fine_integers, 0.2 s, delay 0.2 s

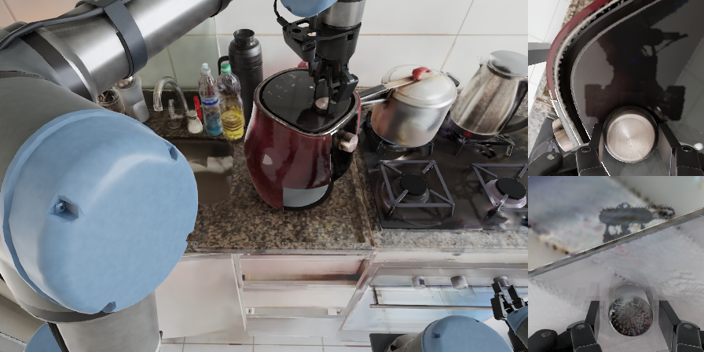R 249 -678 -167, 100 -2 0, 1 94 34, 50. L 451 -123 328, 0 0 -100, 90 44 0, 46. Camera -110 -5 751, 64 1 -77, 1 -100 -1
24896,-67843,-16747,2816,15482,2569,4995,45125,-12311,32798,-16663,-26611,-61,4627

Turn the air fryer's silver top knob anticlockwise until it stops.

24859,-68157,-17219,8188,14067,7943,5020,45147,-12396,32794,-3311,-31255,39,4589
